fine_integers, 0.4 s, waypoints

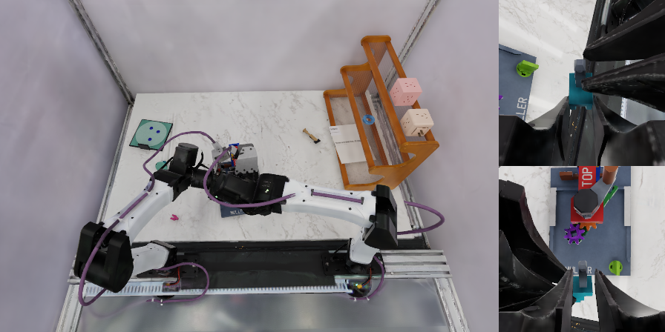R 198 55 207, 76 18 -62, 18 -98 -6, 20. L 182 76 167, -3 -94 -33, -76 -19 61, 20. Camera -167 28 953, 50 0 -87, -1 -100 -1
19793,5522,20686,-27055,-2019,-12963,1996,18161,7551,16703,17571,-8397,5575,2007

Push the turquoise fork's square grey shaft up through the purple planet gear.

19844,5652,20442,-27062,-2029,-13031,2064,18045,7532,16974,17478,-8326,5477,0
